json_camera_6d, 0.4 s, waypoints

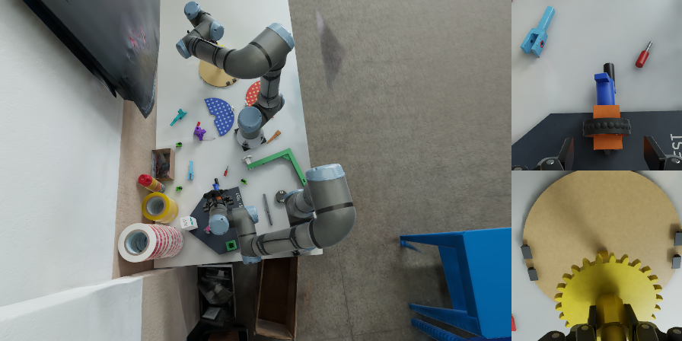R -209 -663 1501, 23 14 96, -45 -86 23, 28. L -185 140 1346, -14 -23 96, 96 -26 8, 66. Camera 1429, 0 -26 -96
{"right": {"position": [-0.209, -0.663, 1.501], "rotation": [-0.864, 0.485, 0.136, -0.448, -0.863, 0.233], "gripper": 0.028}, "left": {"position": [-0.185, 0.140, 1.346], "rotation": [-0.237, -0.937, -0.256, 0.961, -0.264, 0.077], "gripper": 0.066}}

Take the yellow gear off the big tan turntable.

{"right": {"position": [-0.211, -0.664, 1.498], "rotation": [-0.860, 0.492, 0.132, -0.456, -0.859, 0.232], "gripper": 0.000}, "left": {"position": [-0.185, 0.140, 1.345], "rotation": [-0.237, -0.937, -0.256, 0.961, -0.264, 0.077], "gripper": 0.066}}
